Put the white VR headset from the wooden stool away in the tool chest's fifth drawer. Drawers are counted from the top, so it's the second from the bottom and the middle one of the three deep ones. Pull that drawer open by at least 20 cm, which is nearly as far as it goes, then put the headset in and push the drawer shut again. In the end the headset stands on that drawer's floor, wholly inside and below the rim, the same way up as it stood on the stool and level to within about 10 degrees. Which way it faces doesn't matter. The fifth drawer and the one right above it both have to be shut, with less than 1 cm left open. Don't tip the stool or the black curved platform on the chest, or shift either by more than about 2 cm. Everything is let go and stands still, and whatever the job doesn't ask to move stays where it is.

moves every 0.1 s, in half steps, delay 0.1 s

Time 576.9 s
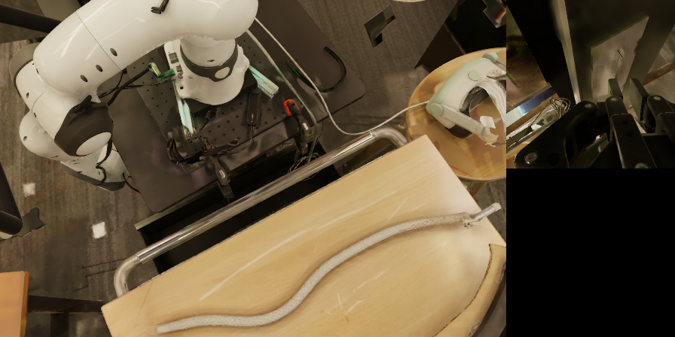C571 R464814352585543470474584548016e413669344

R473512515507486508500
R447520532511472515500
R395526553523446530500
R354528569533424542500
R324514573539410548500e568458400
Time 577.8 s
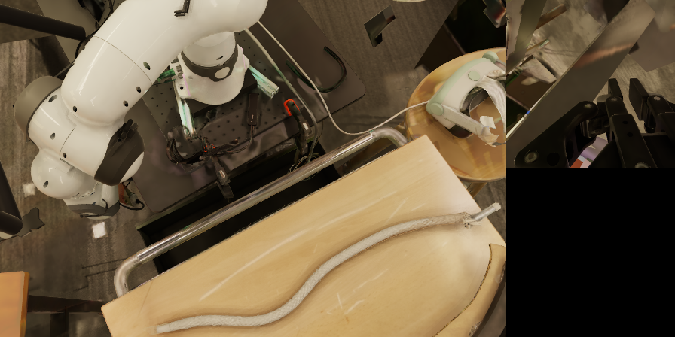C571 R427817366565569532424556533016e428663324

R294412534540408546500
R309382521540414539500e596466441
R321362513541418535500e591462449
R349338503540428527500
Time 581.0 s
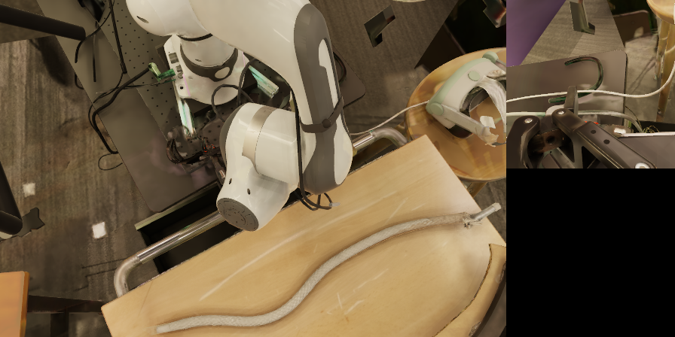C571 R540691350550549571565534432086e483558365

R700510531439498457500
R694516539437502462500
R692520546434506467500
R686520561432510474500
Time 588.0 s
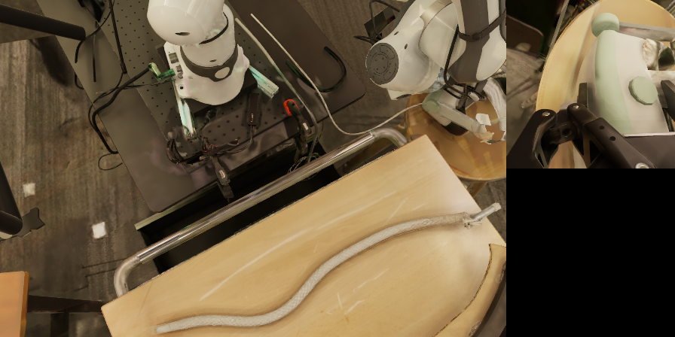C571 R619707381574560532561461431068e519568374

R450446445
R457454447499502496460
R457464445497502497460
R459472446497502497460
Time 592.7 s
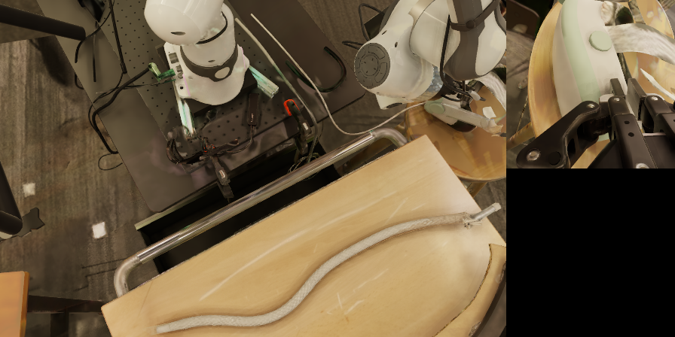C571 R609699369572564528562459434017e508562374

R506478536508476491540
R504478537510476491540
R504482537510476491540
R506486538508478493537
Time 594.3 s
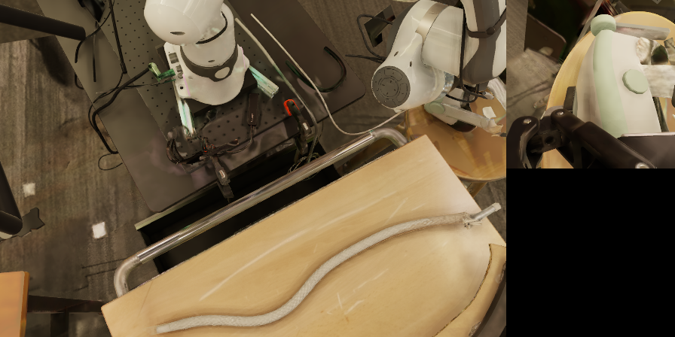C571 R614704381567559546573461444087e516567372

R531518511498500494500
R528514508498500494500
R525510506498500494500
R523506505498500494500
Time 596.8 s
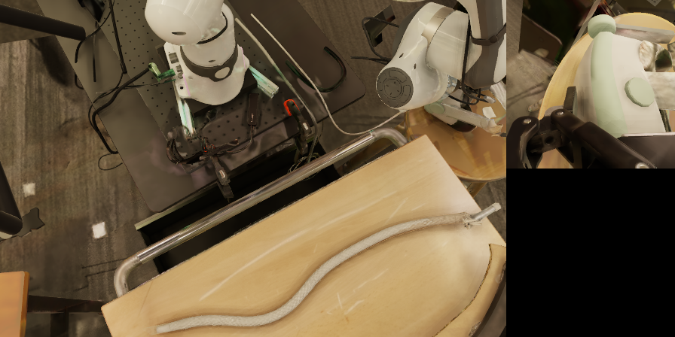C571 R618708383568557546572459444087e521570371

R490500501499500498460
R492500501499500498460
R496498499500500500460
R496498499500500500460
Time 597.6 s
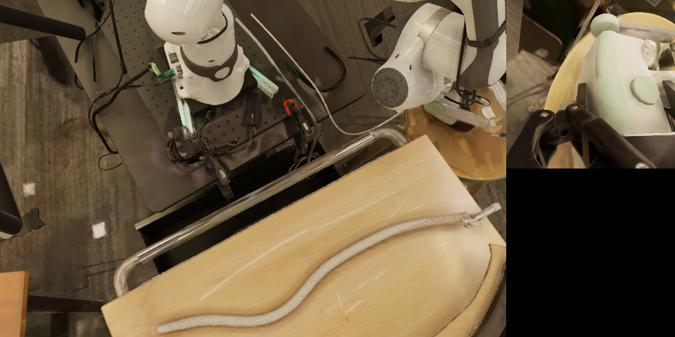C571 R617708383568557546572458444070e521570371

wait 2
R507496502
R513492502
R526488502
R536484501
R550476492
R562468484
R560456465
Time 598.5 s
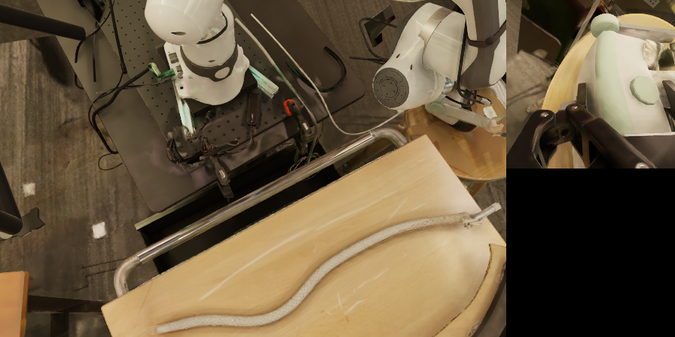C571 R619707383569556546572458444070e520570371

R553450451
R529444436
R507438426
R492446437
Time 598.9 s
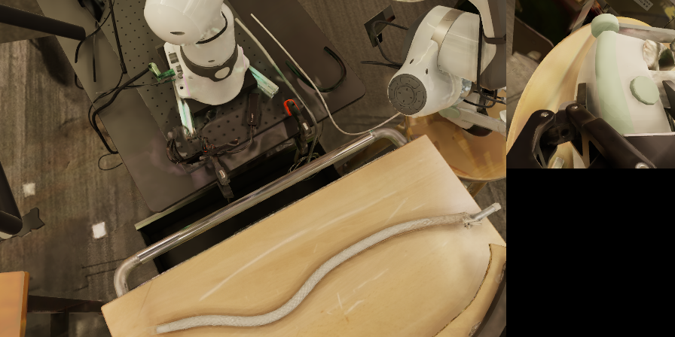C571 R623702377569556546572458445070e519569370

R484454457
R480464477
R483470493
R489472497
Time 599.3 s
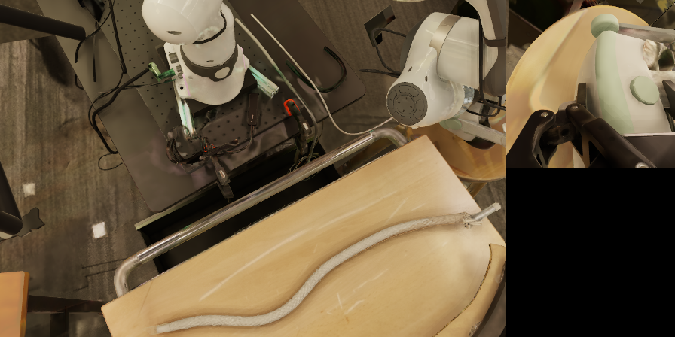C571 R620698369569557544571457444070e515567370

R492472496
R494470494
R495470491
R497470492
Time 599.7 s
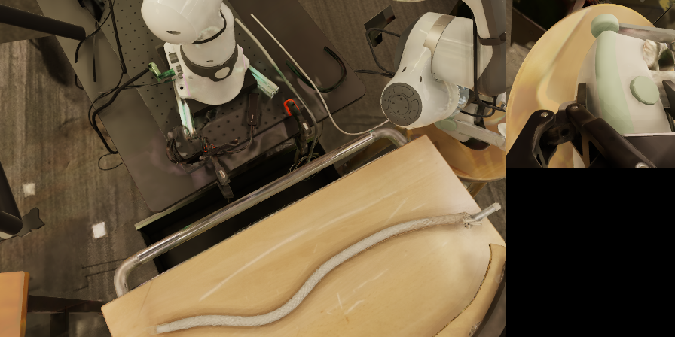C571 R617698368569558544571457445070e513565370

R503472497
R506474500
R511476501
R511478503
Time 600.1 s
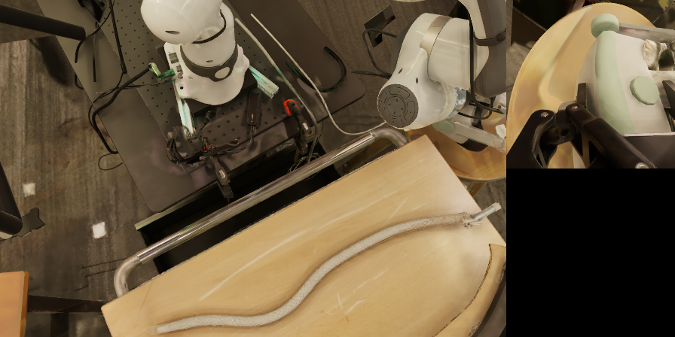C571 R615697367569558544571457444070e511565370

R513478502
R513480500
R512484498
R509492497
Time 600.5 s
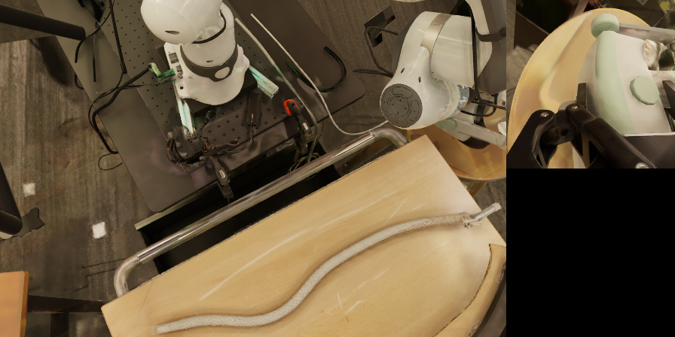C571 R616695368568557546572458445070e510564370

R507498496
R505504496
R504506499
R504506499
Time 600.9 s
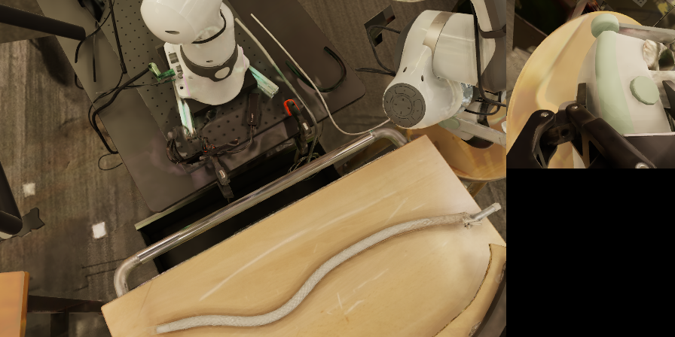C571 R616693367568557546572458444070e510564370

R504506499
R502506499
R502506499
R502506499
R502506499
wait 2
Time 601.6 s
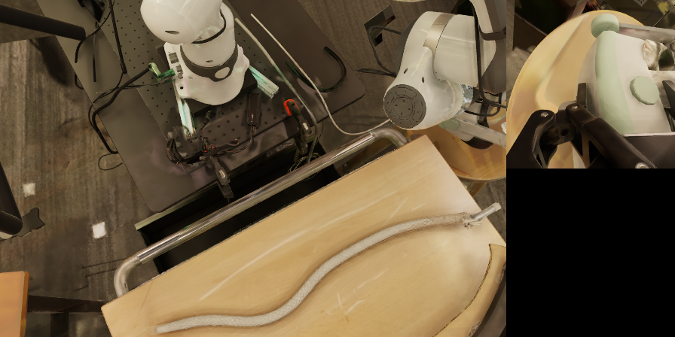C571 R617694367568557546572459444070e510564370

hold
hold
hold
R492486503499494496490
R486474502498488494490
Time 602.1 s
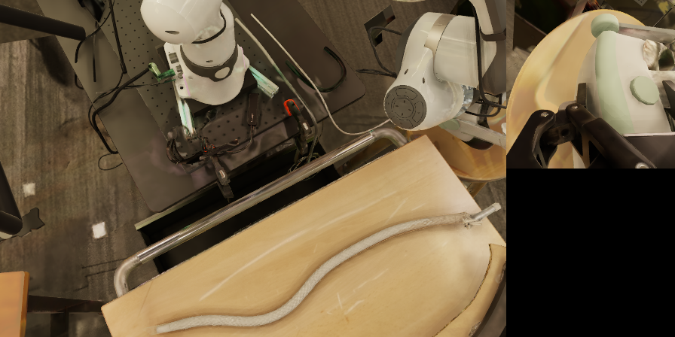C571 R617694367568557546572459444070e510564370

R471458501492476490490
R457442497488468489490
R430420493482456485490
R408404495480448483490
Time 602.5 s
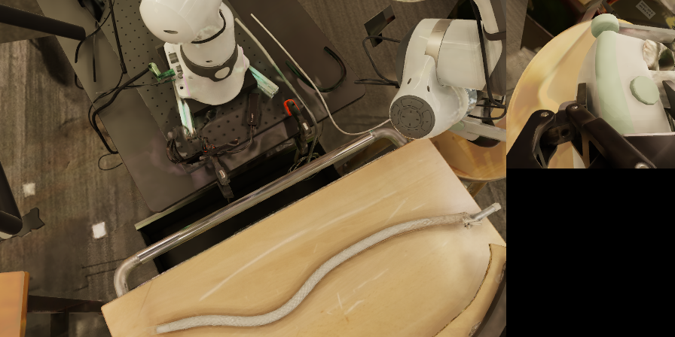C571 R615691367564556553577455455070e508563370

R379396491478442484490
R362394489475440483490
R339402477476440485490
R322412470476440485490
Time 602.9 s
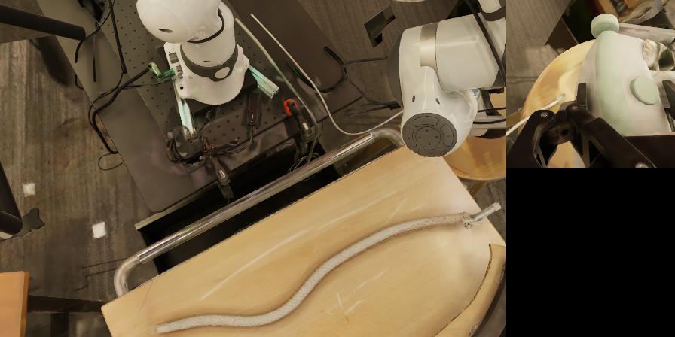C571 R600679363549559564583447485070e496559371

R310428455479444486490
R307438446482450485490
R310452441485454486490
R313460437487458485490
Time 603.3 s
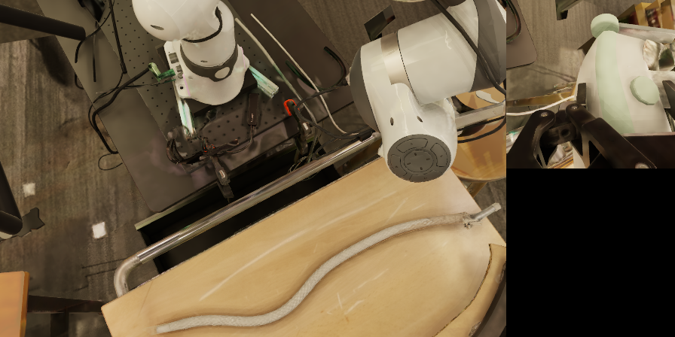C571 R572669354531565570582444515070e482556375

R317470438489460487490
R321476437491464486490
R326484438493466485490
R327490435493466485490
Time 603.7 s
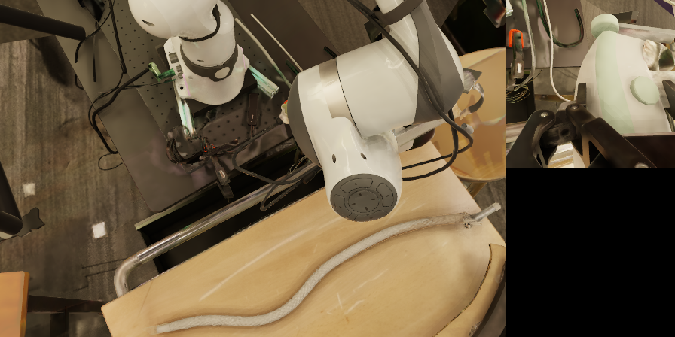C571 R543667343519568571576444533070e473555377

R329496434495466485490
R333502433495468485490
R333510435496468487490
R331518436498468488490
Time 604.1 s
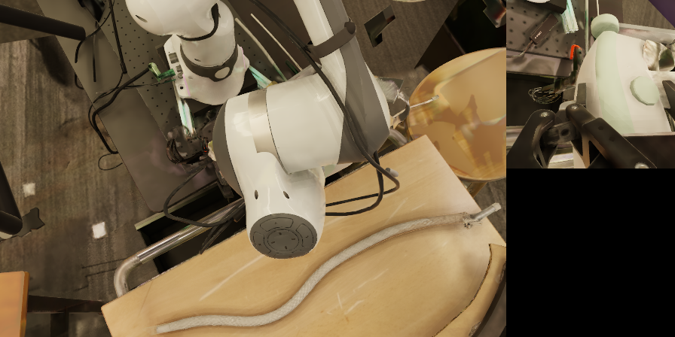C571 R514668333511569571568442546070e470555377

R329528443501466489490
R329534447503466491490
R329544462506466492490
R327550473510466492490
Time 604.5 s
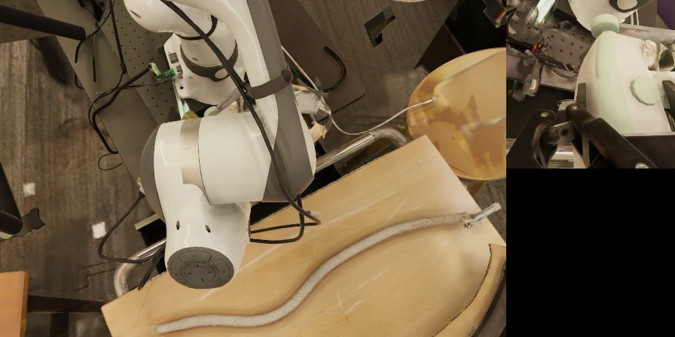C571 R486673326503570571560442555070e470556373

R330560495515466493490
R330570510519466494490
R335578529522466497490
R337582541525466500490
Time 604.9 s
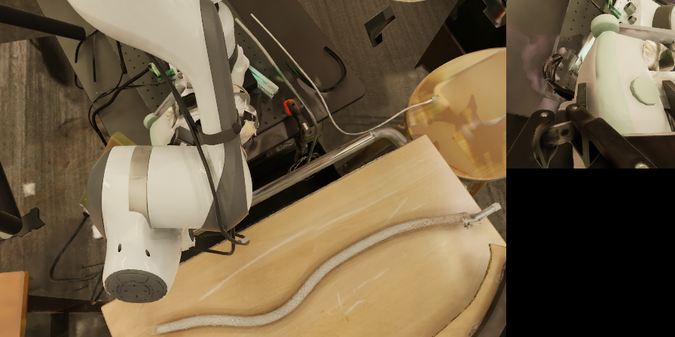C571 R458681327493564576552437558070e473558363

R337582554529466505490
R335580563532466508490
R330574560535464516490
R323568556536464520490
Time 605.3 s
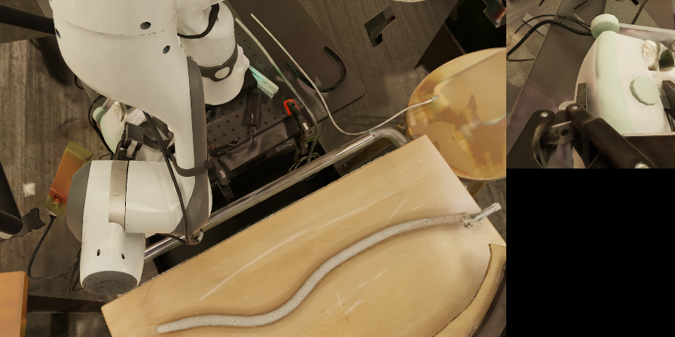C571 R432691336478552583549433555070e477563349

R316562537534462527490e528598360
R310560523534462533490e524618357
R307564496525464538490
R305572476518468541490
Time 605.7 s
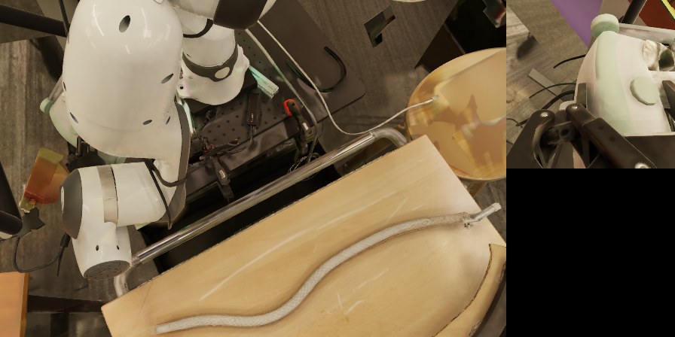C571 R405699344458534584551432553070e479575332

R317594457507472540490
R326614446500476538490
R344642442494478532490
R361662443490478528490
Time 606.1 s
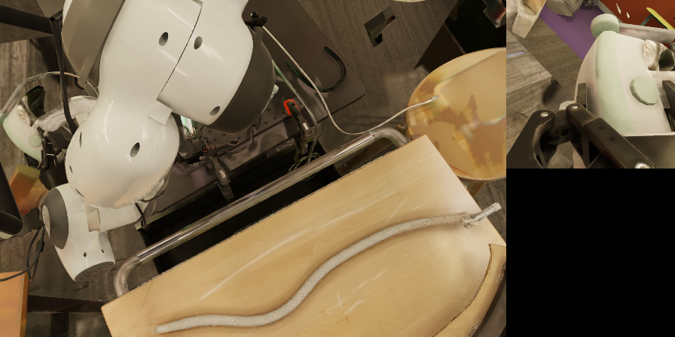C571 R379710341443522579558443558070e478596315

R381684453489480523490
R396698465490482520490
R410708488489488516490
R418712506488494515490
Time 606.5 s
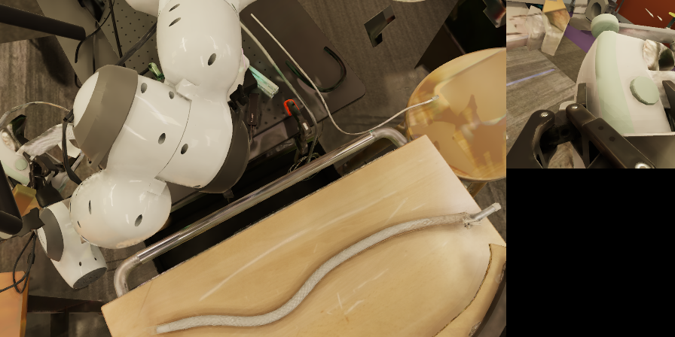C571 R361733335434519573560455566070e471622305

R435688521489502510490
R453660530489508506490e420636520
R475608519492506503490e443584519
R491566505494506500490
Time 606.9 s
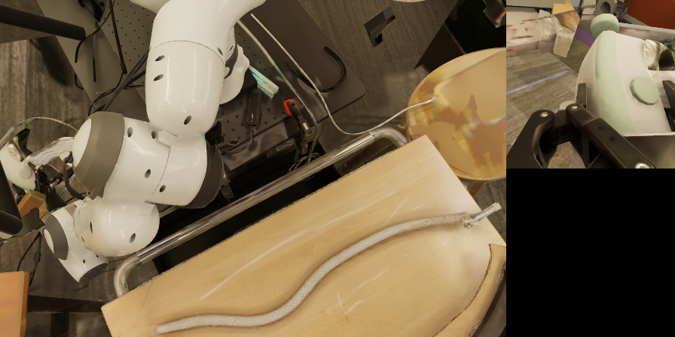C571 R351757339432518572562462568070e461645305

R503530495
R511512490
R517506494
R519506500
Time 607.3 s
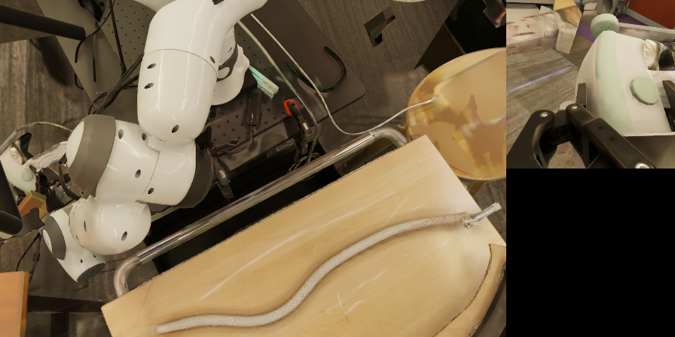C571 R349762339433519571563464569070e457650306

R518506504
R512504504
R508500504
R503498503
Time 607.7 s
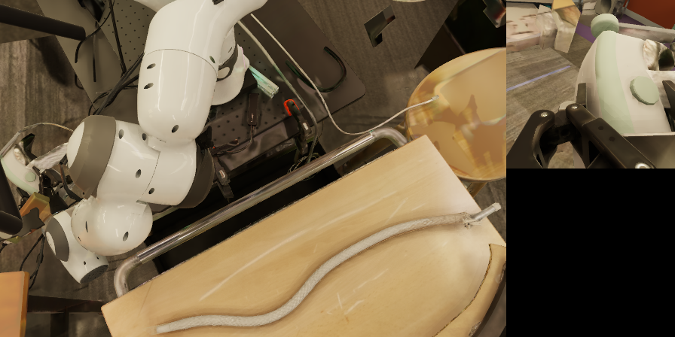C571 R351763339433519572563463568070e457650306

hold
hold
hold
hold
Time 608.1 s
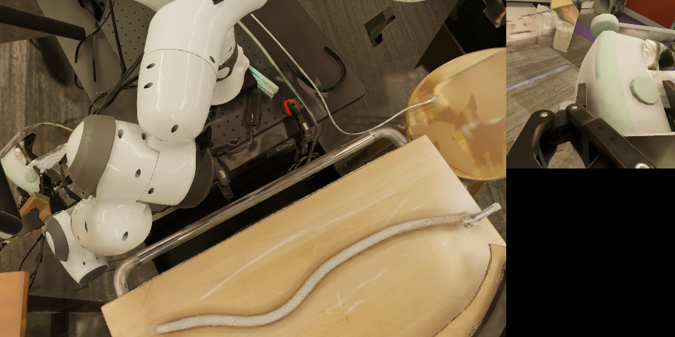C571 R351763339434519572564464568070e457650306

hold
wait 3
R501510510502502499490
R499520517504506501490
R507542534503512501490
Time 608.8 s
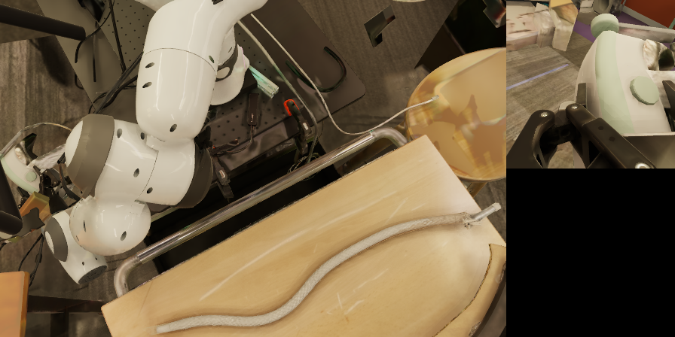C571 R351763340435520573564463567070e456650307

R510564543500518500490
R502562533500514500490e449542523
R506568538500516500490e442548530
R508572544499518503490
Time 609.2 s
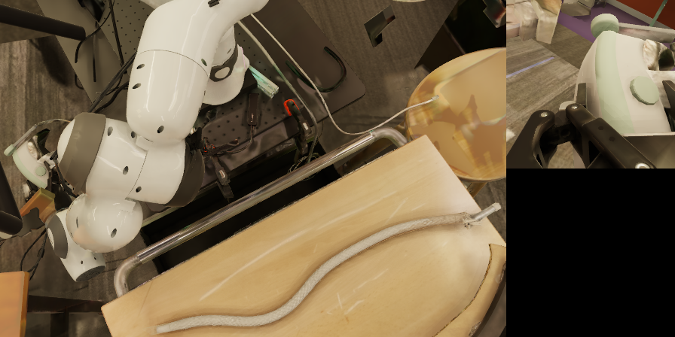C571 R355769346442521579570462561070e452652308

R512578549497520503490
R506564538497514505490
R516566543498518507490e453552537
R526566548498522507490e452552539
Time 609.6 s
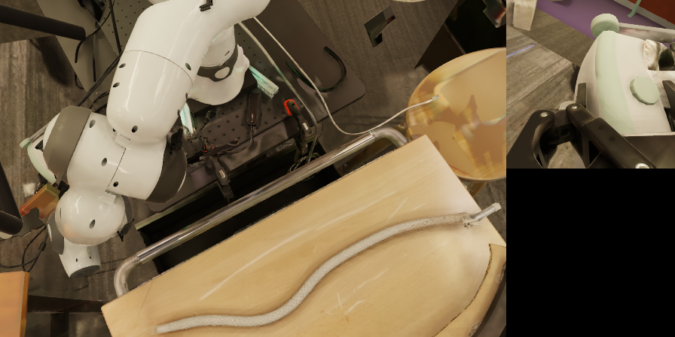C571 R358777352452523585575461553070e444656312

R537572555498528507490
R543570560497532505490
R550568563498536507490
R547560554498534507490
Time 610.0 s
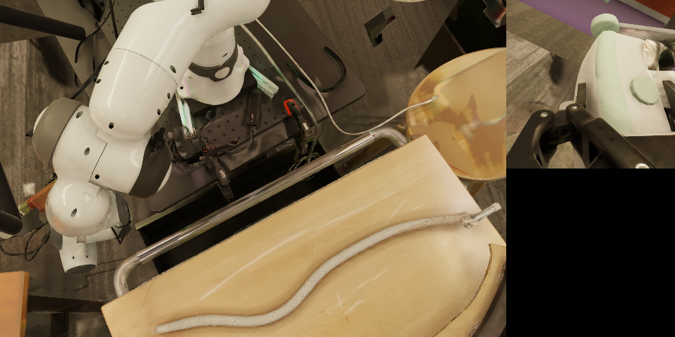C571 R365784360466524591582461541070e438660317

R557554551500538506490e457550550
R564548548500542506490e454546553
R573540541501548504490
R575532536501552504490
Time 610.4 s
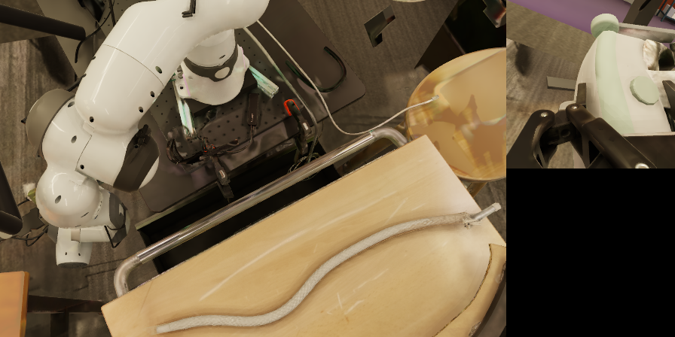C571 R374789367486524596589460523070e431664322

R577520523501554504490
R579514510503552503490
R582506494504552501490
R583500483504552499490e470522542
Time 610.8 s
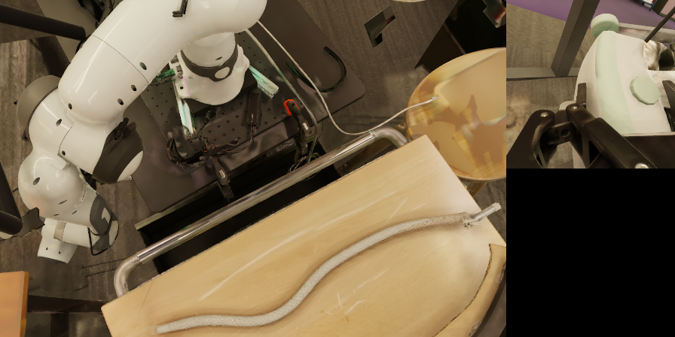C571 R385789370514525596591458498070e425665328

R585494472505550496490e471520539
R586488467505550496490
R566492476506538498490
R564488470506534498490
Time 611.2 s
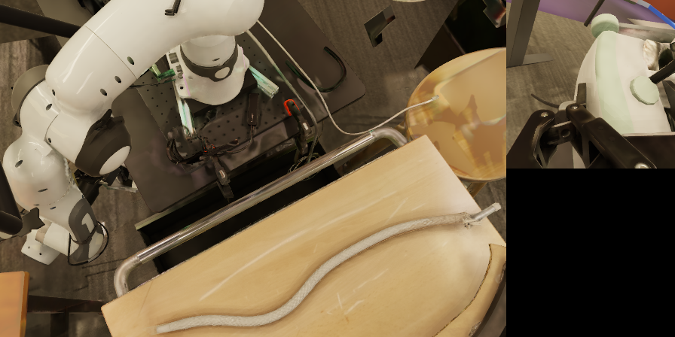C571 R397786365538523589585453476070e420665332

R568484465507534496490
R570482462509532495490
R574480457508532493490
R576480456508530493490
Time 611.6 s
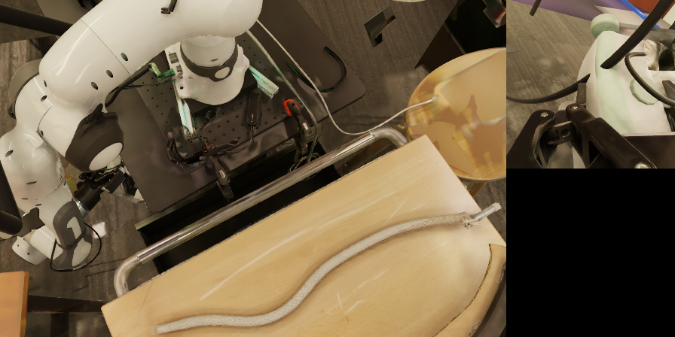C571 R406782358554520582577449462070e418665334

R581480452510532491490
R561488469509522495490
R561490467509522495490
R565492462509522495490
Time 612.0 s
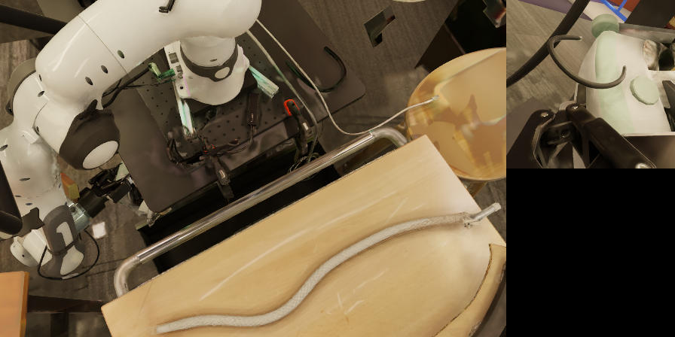C571 R415778350566516574567443452070e417664335

R577490452511526494490
R562494465509520497490
R561500461510518499490
R563504456508518499490
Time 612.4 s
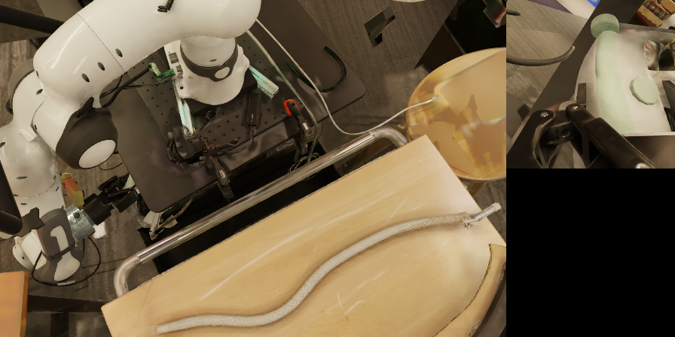C571 R424775343574513566559440446070e417664335

R572504445508520499490
R560506459508516499490
R560514457509516503490
R560522453508518506490
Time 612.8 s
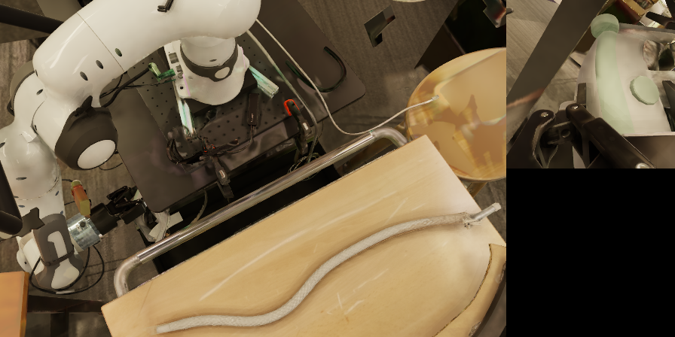C571 R431775334579513560553438443070e418664335

R565530443507520508490
R553532457507516508490
R555550463507516515490
R558568464508518518490
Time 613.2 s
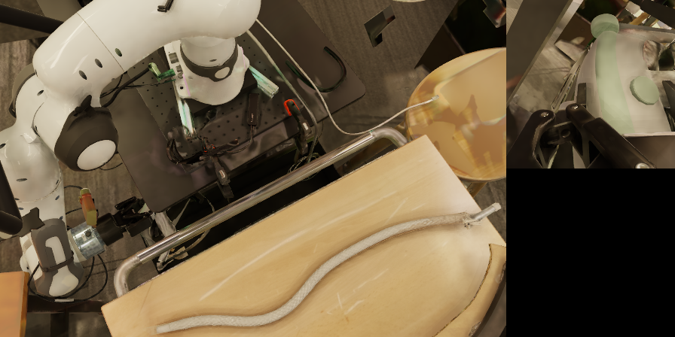C571 R437775325583514553549437440070e418664334

R567582461509522522490
R560570476510516518490e523520486
R562580484513514521490e528522482
R561592488513514525490
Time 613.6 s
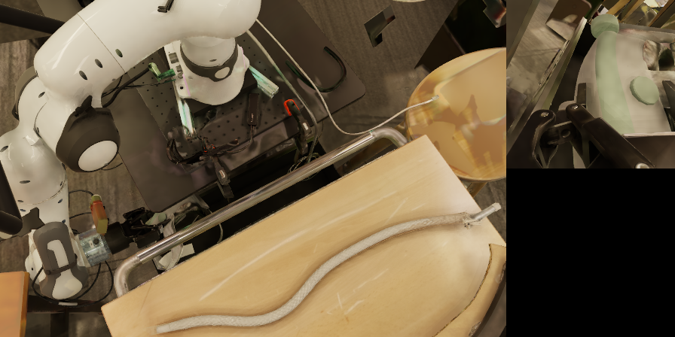C571 R443781317587520545547439437070e419664333

R564606489514514531490
R553590501514510525490
R549592509513508527490
R546600510513508532490
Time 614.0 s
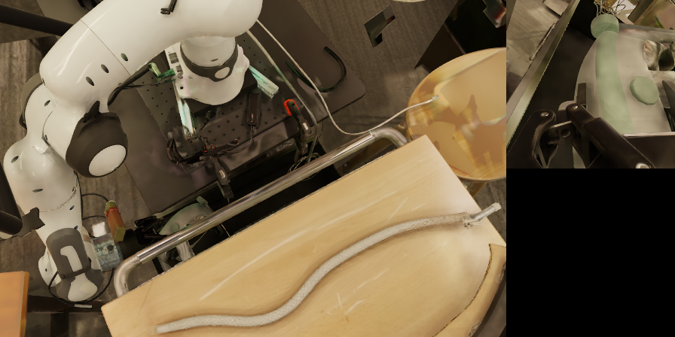C571 R449790312587528540549444434070e422665331

R547612510510508537490
R541590516511506528490
R537584522509502528490
R527580525508502529490e535510474
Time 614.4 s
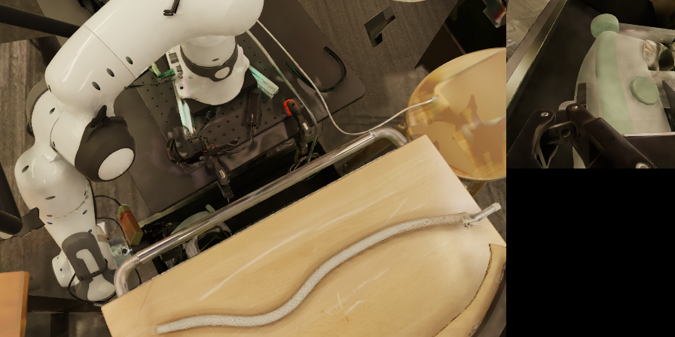C571 R454801309584539538554449433070e425666329

R520582527504500530490e535506474
R513576534503498528490
R510568537502496527490
R506556538501496523490
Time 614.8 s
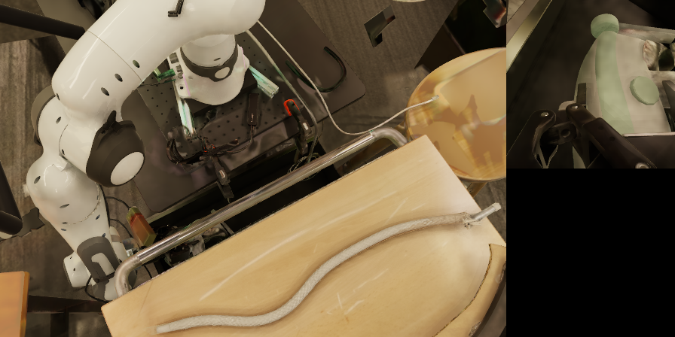C571 R456809308579549537559454434070e428666326

R502550537498496520490
R500544538498494520490
R499540536496494518490
R499532536499494515490
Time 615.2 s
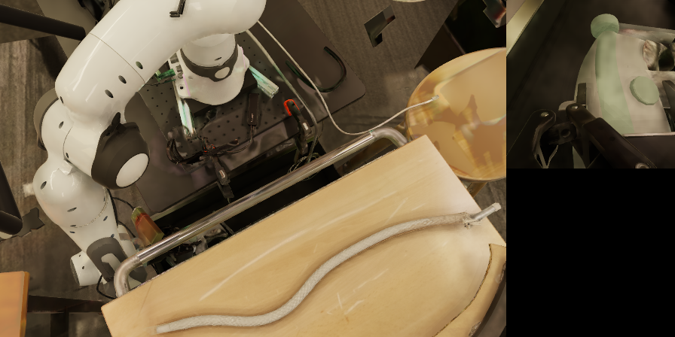C571 R456815309575556536563456436070e429666325

R501530535500496513490
R499530536503496509490
R499530536505498509490
R499528536505498509490
